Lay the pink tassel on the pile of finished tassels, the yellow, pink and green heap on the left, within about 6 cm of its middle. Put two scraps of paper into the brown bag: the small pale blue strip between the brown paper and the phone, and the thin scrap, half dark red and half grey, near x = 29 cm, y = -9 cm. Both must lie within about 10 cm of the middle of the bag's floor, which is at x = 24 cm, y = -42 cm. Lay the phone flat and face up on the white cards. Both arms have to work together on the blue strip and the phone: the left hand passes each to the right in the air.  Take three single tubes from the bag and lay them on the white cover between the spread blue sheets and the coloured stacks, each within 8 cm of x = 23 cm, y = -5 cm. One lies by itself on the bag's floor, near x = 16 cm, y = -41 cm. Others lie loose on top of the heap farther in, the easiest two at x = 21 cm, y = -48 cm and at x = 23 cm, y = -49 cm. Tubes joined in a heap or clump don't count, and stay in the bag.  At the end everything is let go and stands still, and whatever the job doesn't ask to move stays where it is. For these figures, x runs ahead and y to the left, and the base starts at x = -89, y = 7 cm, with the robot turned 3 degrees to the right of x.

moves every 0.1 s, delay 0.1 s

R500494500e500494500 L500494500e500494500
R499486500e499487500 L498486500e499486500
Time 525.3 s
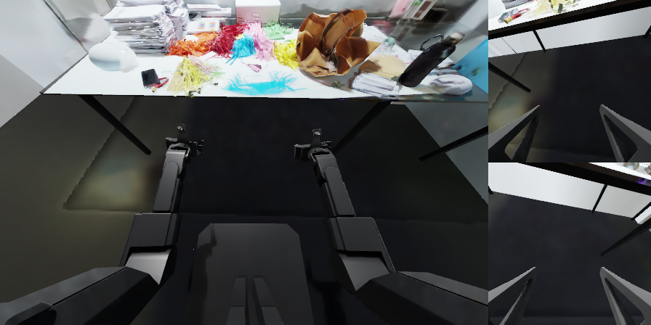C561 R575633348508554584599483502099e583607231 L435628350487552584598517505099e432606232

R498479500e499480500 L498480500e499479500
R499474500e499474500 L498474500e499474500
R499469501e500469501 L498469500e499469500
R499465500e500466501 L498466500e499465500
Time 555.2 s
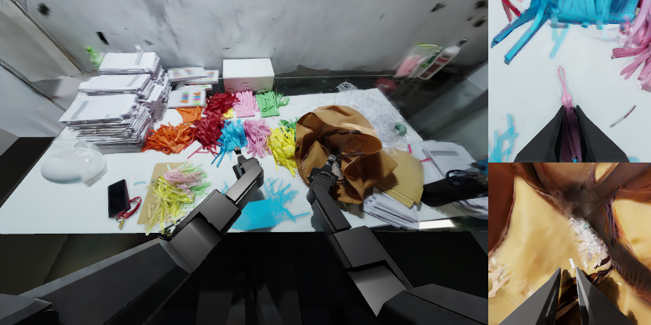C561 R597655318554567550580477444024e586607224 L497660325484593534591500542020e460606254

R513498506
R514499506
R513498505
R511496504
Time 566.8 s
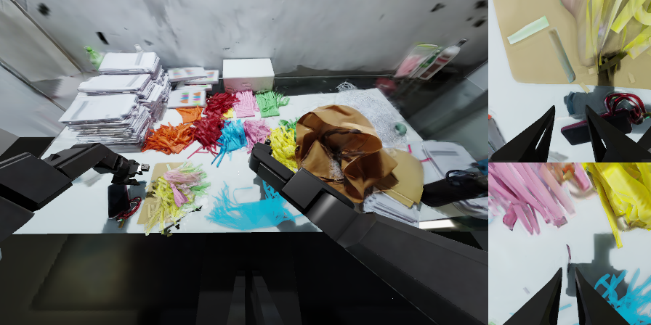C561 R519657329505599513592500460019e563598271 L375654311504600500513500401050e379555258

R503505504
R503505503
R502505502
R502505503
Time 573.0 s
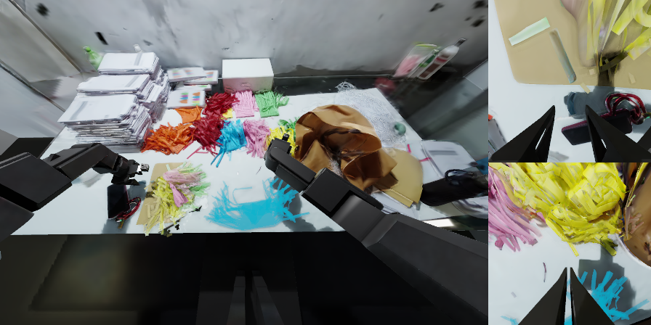C561 R536647329512597520588499453007e577595270 L375654311504600500513500401050e379555258

R457514487495505503508
R465514488495504502511
R475513489495504502507
R487511491496503501500
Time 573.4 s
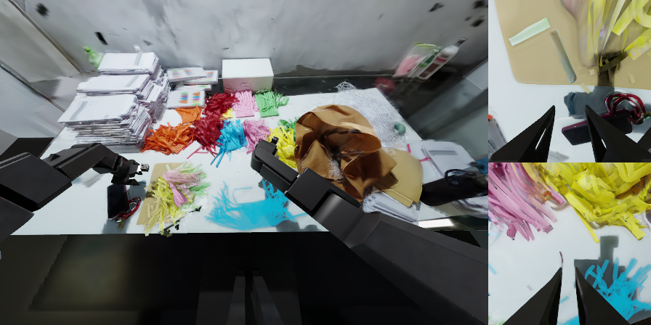C561 R523649328510598517586500448021e566597271 L375654311504600500513500401050e379555258

R493508491497501501500
R495507491497500501500
R495507492497500501500
R495506492
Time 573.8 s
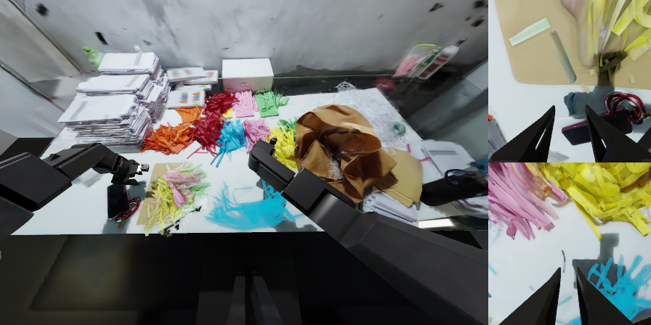C561 R522650328510598516585500447023e564598271 L375654311504600500513500401050e379555258

R495506492
R495505494
R496502496
R498500499
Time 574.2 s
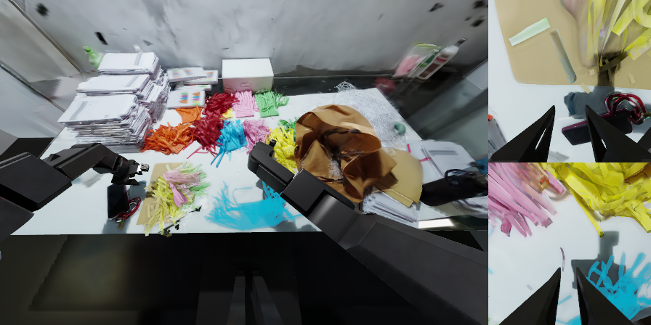C561 R521651326509599514585499447023e563598270 L375654311504600500513500401050e379555258

hold
hold
R499502500
R500505501500498500500
R500506499
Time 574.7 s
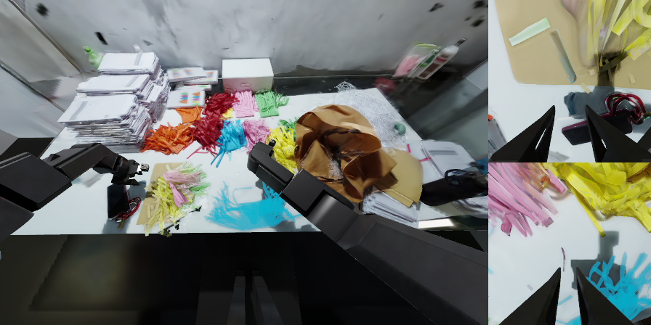C561 R521652326509599514585500447023e563598270 L375654311504600500513500401050e379555258

R502507499499498499500
R501507500500497500500
R501506500
R500506499499498500500
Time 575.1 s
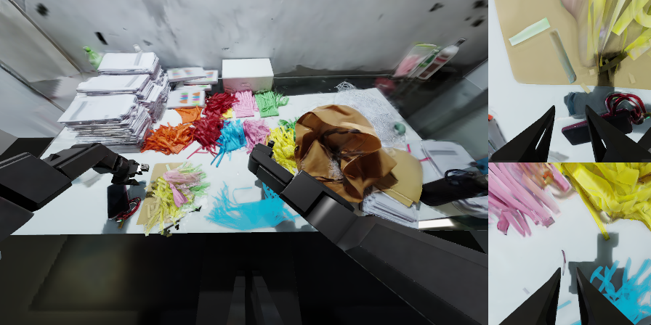C561 R521655326509599514587499451023e562599269 L375654311504600500513500401050e379555258

R500507500
R501505502500498499500
R501505501500498500500
R500507500500497500500e498503494
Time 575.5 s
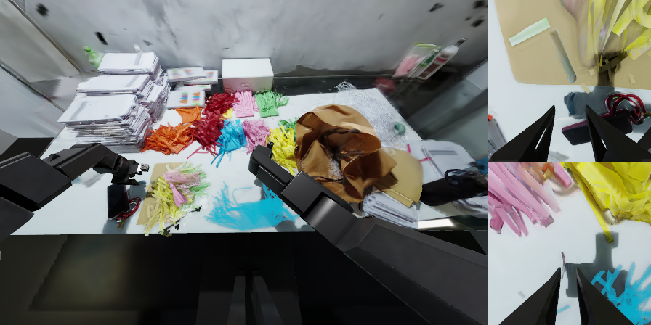C561 R521657327508599514588499453023e562600268 L375654311504600500513500401050e379555258

R501506499
R501504498
hold
hold
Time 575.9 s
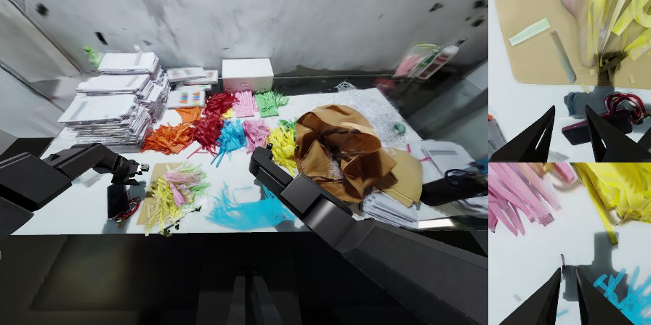C561 R521659326508599514589499455023e562600267 L375654311504600500513500401050e379555258

hold
R500501501
R500502501
R500503499
R499504499
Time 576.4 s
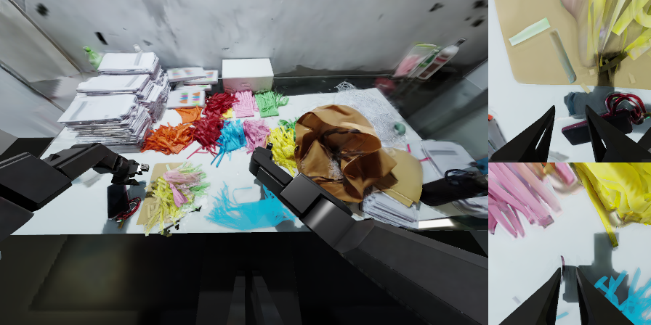C561 R521660327508599514589499455023e561600267 L375654311504600500513500401050e379555258

R500505498
R500505498
R500504498
R500505498
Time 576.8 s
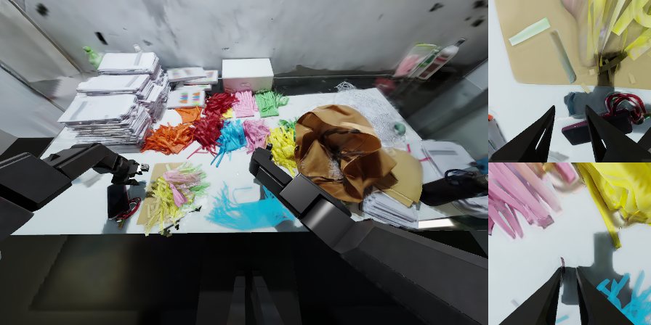C561 R521661327508599515589499455023e561601266 L375654311504600500513500401050e379555258

R500500500500500500500
R500500500
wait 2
R500501500
R500502500
R500502500500500500495
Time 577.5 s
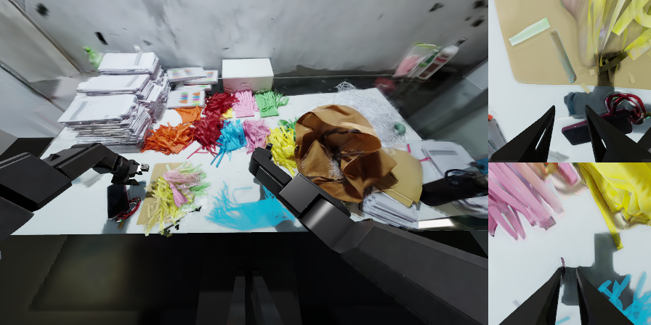C561 R521661328508598515589500455023e560601266 L375654311504600500513500401050e379555258

R501502499500500500495
R502502498499500500494
R503502498499500499494
R503502498499500499494
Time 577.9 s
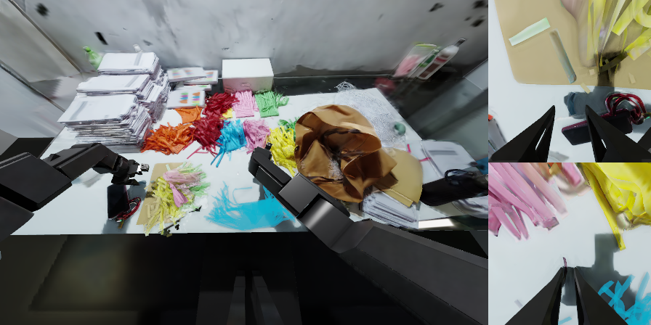C561 R520661328507598516590501456016e560601266 L375654311504600500513500401050e379555258

R503502499499500499495
R503502499500500499495
R503502499500500499495
R504502498499500499495
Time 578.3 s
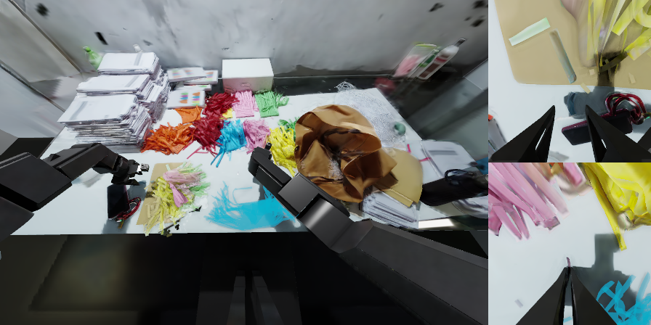C561 R520661328507598516590501456005e560601266 L375654311504600500513500401050e379554258

R503502498
R503502498
R502502498
R502502498
R502502498
R503502498
R503502498
R502502498
R502502498
R502502498
R502502498
R503502498
R502494497499501500507
R501486496499501500507
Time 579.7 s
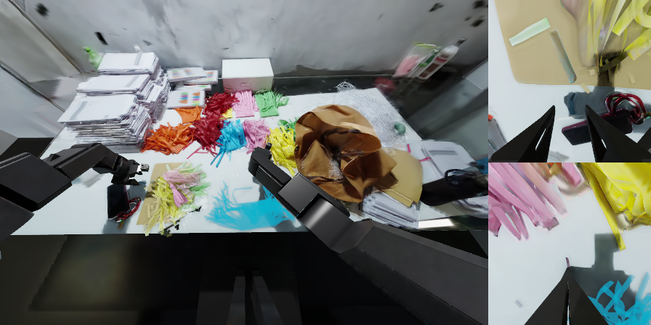C561 R520661328507599515589500455000e560601266 L375654311504600500513500401050e379554258

R496481494500500500516
R495476495502501500513
R492477497502500501515
R492480500502499501509
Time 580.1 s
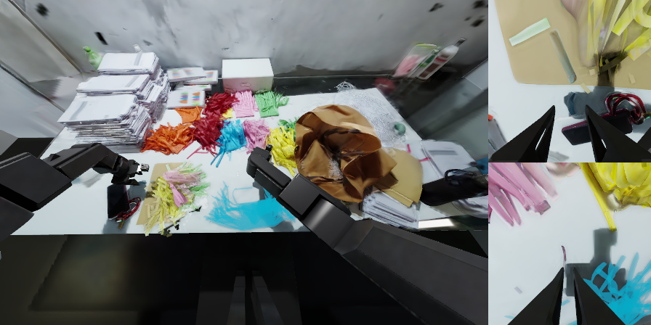C561 R518657322508599509588497452017e561600267 L375654311504600500513500401050e379555258

R498485504503499500505
R502487510504499500500
R503489510504499500500
R502490509504499500500
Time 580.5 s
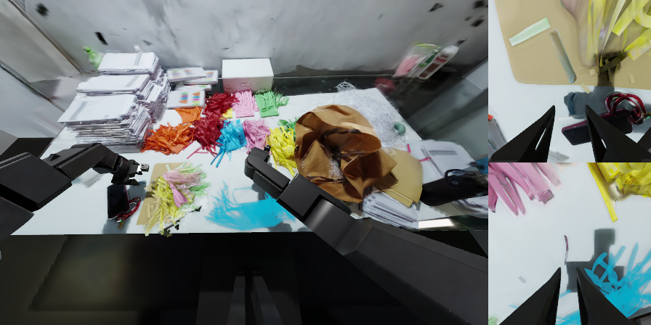C561 R517656320508599508588497452023e561600267 L375654311504600500513500401050e379555258

R502490509504499501500
R502490508503499501500
R502492507
R500495505
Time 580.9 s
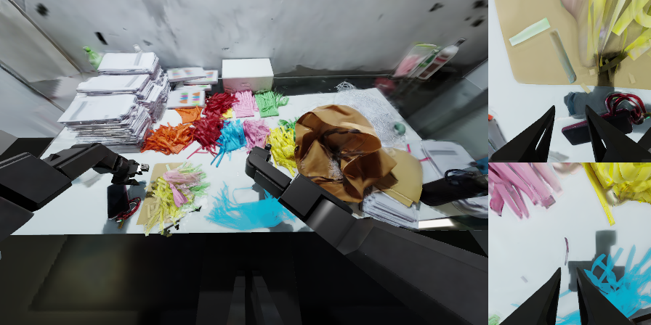C561 R517654321507599510588499453023e562600268 L375654311504600500513500401050e379555258

R499497502
hold
hold
hold
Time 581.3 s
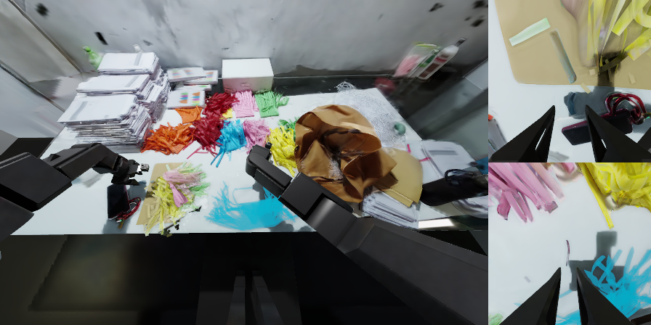C561 R517653322507599511588499453023e562599268 L375654311504600500513500401050e379555258

hold
R500503500
R500506501
R500507499
R500509498
R499511497
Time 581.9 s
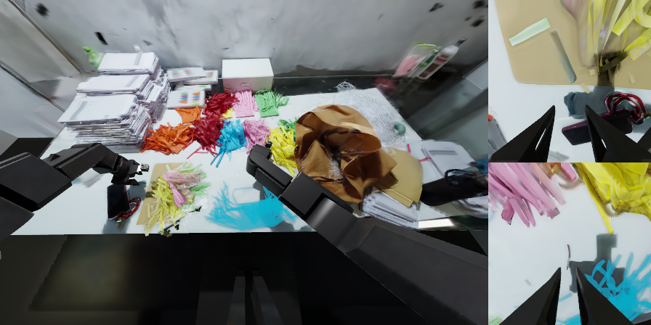C561 R518653325507599514589500454023e562599268 L375654311504600500513500401050e379555258

R497510495
R494511494
R493512494
R494511494498501501500
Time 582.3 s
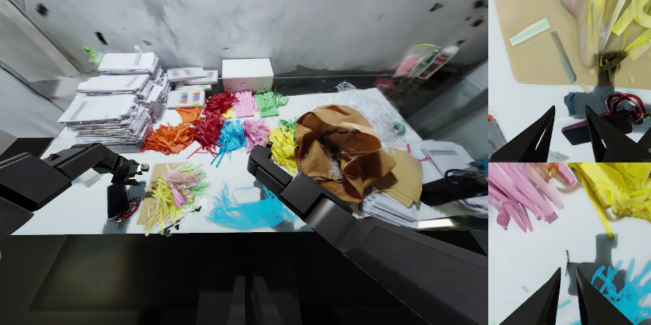C561 R519656326508599514589500454023e562600268 L375654311504600500513500401050e379555258

R495511493
R495512493497501501500
R495511494497501501500
R494508493497501501500
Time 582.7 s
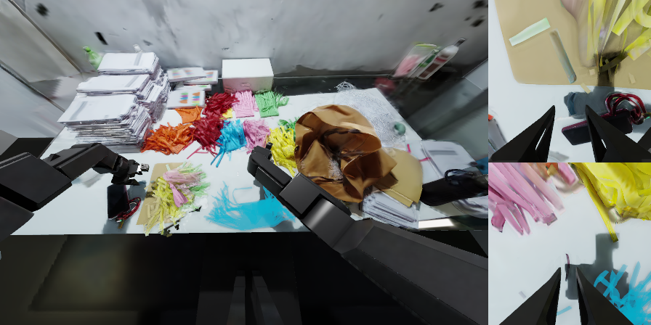C561 R520658327508599515588500453023e561600267 L375654311504600500513500401050e379555258

R494506492
R493505492
R493505492
R493507492
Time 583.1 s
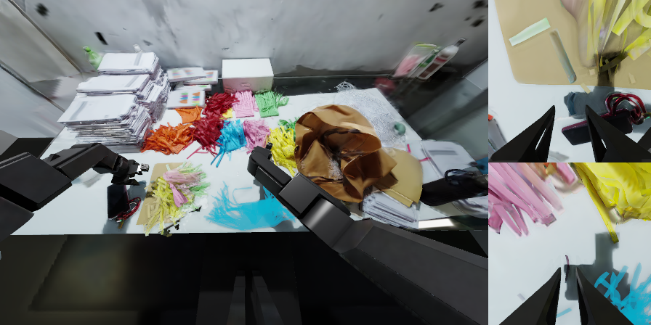C561 R520659326508599514588499453023e560600267 L375654311504600500513500401050e379555258

R495507494
R498506497
R500505499
R499506498
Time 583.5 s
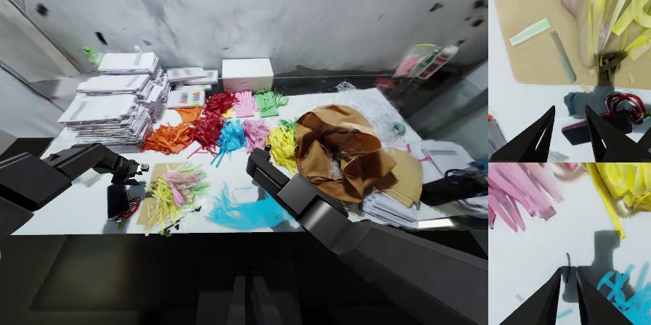C561 R519661325508599513588499453023e559601266 L375654311504600500513500401050e379555258

R498506497
R498506497
R498506497
R500500500500500500500
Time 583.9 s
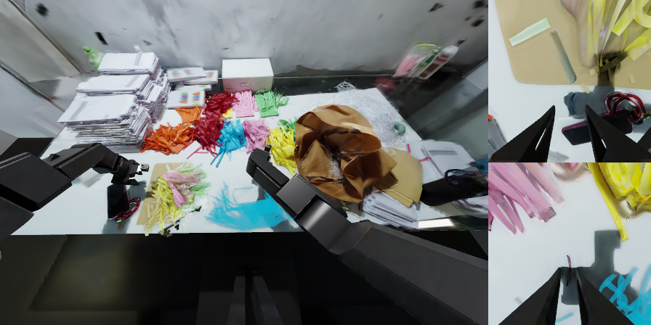C561 R519662326507599514588500453024e558601265 L375654311504600500513500401050e379554258

R500500500
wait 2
R500501500
R500502500
R500502500500500500495
R500502500500500500495
R500503499500500500494
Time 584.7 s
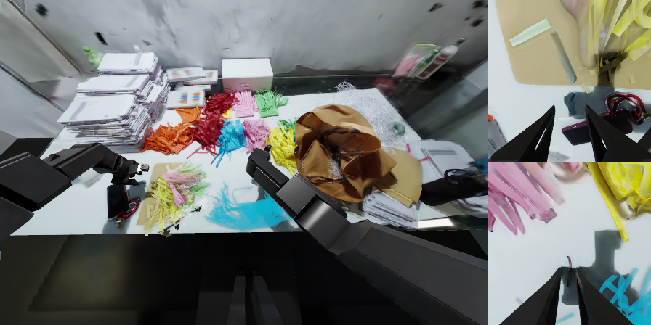C561 R518662326507599514588500452021e558601265 L375654311504600500513500401050e379555258

R500501498500500500494
R500501497499500500495
R500501497499500500494
R500501498499500500495
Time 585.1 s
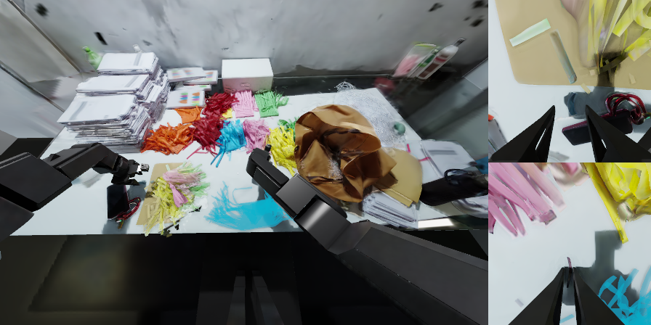C561 R519662326507599514588500452013e558601265 L375654311504600500513500401050e379555258

R500501498499500500495
R500501498500500500495
R500501499500499500495
R500501498499500500495
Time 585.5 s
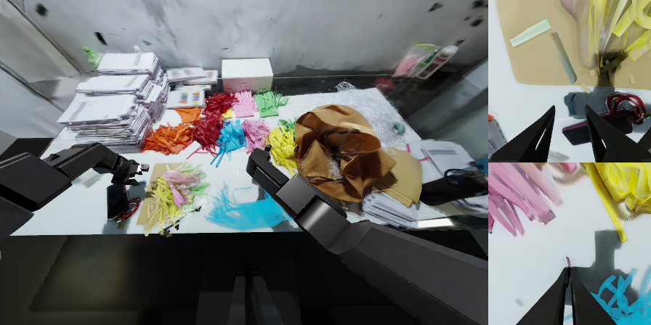C561 R519662326508599514588500452006e558601265 L375654311504600500513500401050e379555258

R500501498499500500495
R500501498500500500495
R500501498500500500507
R500501498
R499501498
R499501498
R499501498
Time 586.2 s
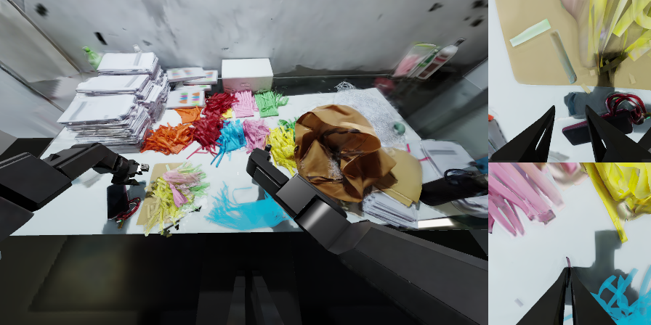C561 R519662326508599514588500452006e558601265 L375654311504600500513500401050e379555258

R499501498
R499501498
R499501498
R500495498
R500489498
R504475500502500499500
R511462505505500498500
R529458509508500497500
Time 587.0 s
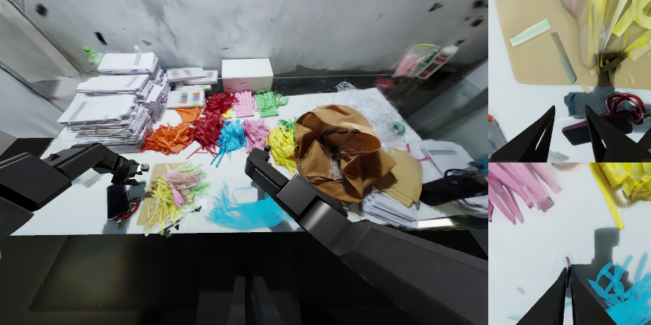C561 R518658322507599510587498451006e560601266 L375654311504600500513500401050e379555258

R542456514510500497500
R554467513511500497500
R559479509510500496500
R559487503508501497500
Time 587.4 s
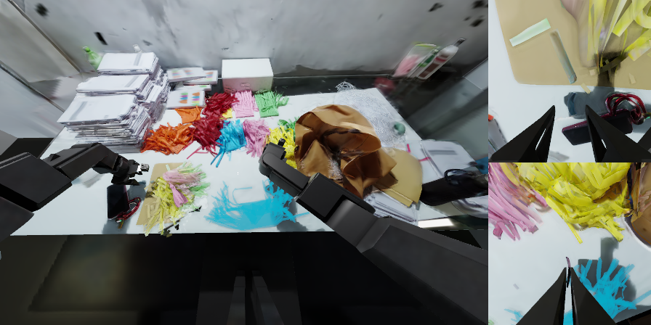C561 R534646324512597519587499451006e576598267 L375654311504600500513500401050e379554258

R560491499507502497500
R561491499506502498500
R561488502507502498500
R559492503506503498500
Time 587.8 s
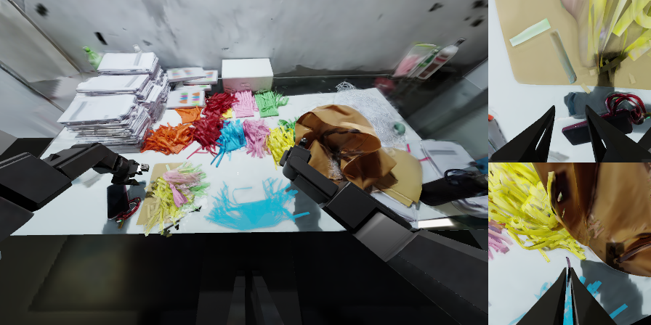C561 R557645324516595526587499450006e592596258 L375654311504600500513500401050e379554258

R555498503505502498500
R547507506504502498500e515499477
R543513508502502499500e509500482
R537520508
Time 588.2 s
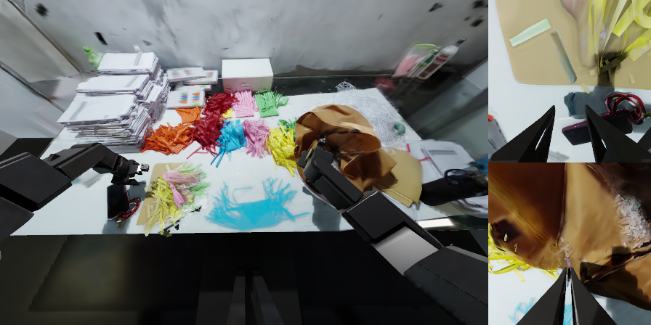C561 R575647326518593532587501450006e601596249 L375654311504600500513500401050e379554258

R536520507500503498500
R529516504500503498500
R523513502
R514506501499501499516
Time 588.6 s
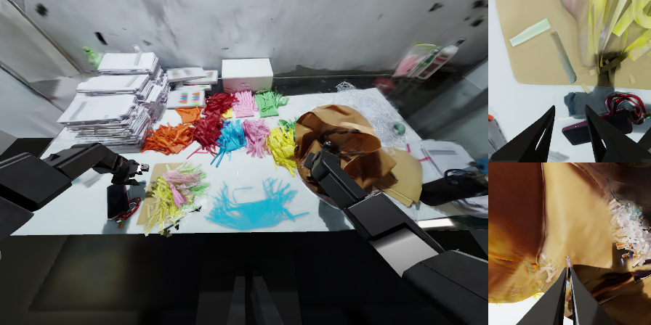C561 R584655328518593532586501449006e602596246 L375654311504600500513500401050e379554258

R509500500500501499516
R506496502501501499510
R505495502
R505495502
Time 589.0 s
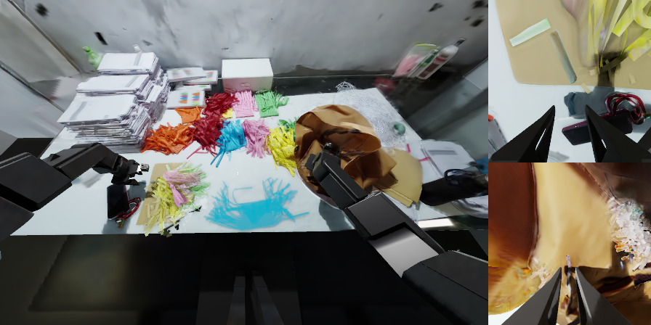C561 R586656328518593531586500449021e602596246 L375654311504600500513500401050e379554258

R505495503
R508493503503507496500
R510491504505513492500
R503490506507517491500
R493493505507519492500
